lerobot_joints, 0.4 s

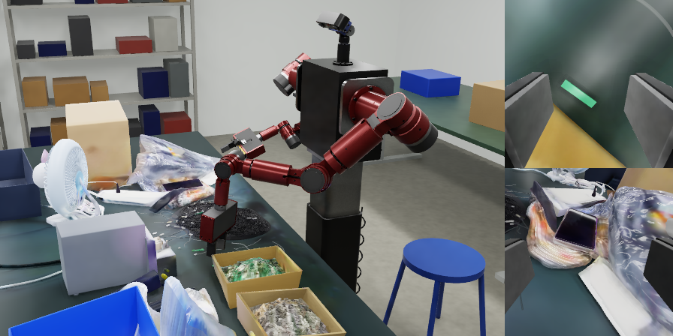R joints 52 -92 78 115 -51 -15 -153, 286 -440 136, 92 -2 -39, 10 -95 29, 78. L joints -131 -107 127 -50 -13 86 7, 530 201 52, 9 -8 -99, -73 -68 -1, 49. Camera 945 1676 884, -32 -88 -34, -94 34 0
{"right_j1.pos": 52.1, "right_j2.pos": -92.0, "right_j3.pos": 78.3, "right_j4.pos": 115.4, "right_j5.pos": -51.0, "right_j6.pos": -15.2, "right_j7.pos": -152.8, "right_grip.pos": 99, "left_j1.pos": -131.5, "left_j2.pos": -107.5, "left_j3.pos": 127.3, "left_j4.pos": -50.2, "left_j5.pos": -13.2, "left_j6.pos": 86.3, "left_j7.pos": 7.5, "left_grip.pos": 63}

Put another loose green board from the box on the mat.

{"right_j1.pos": 52.1, "right_j2.pos": -92.0, "right_j3.pos": 78.3, "right_j4.pos": 115.4, "right_j5.pos": -51.0, "right_j6.pos": -15.2, "right_j7.pos": -152.8, "right_grip.pos": 99, "left_j1.pos": -133.8, "left_j2.pos": -105.1, "left_j3.pos": 130.3, "left_j4.pos": -46.7, "left_j5.pos": -20.2, "left_j6.pos": 83.9, "left_j7.pos": 33.4, "left_grip.pos": 62}
